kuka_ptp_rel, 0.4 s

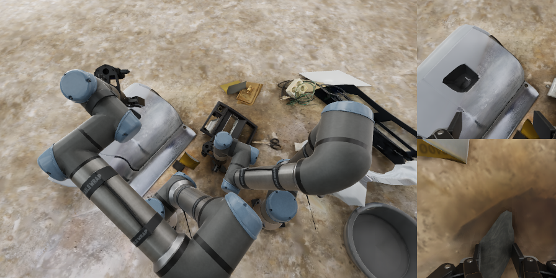R joints -28 -89 -147 -34 90 4, 262 -45 11, 0 0 -100, 85 -53 0, 42. L joints -45 -52 -110 -86 70 40, 370 316 438, 48 0 -87, 1 -100 1, 88. Camera -118 36 1047, 47 -3 -88, -6 -100 0

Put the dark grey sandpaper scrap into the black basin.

R: PTP_REL {A1 0.09, A2 3.96, A3 1.32, A4 -5.28, A5 0.00, A6 0.08}
R: GRIP(39.2)
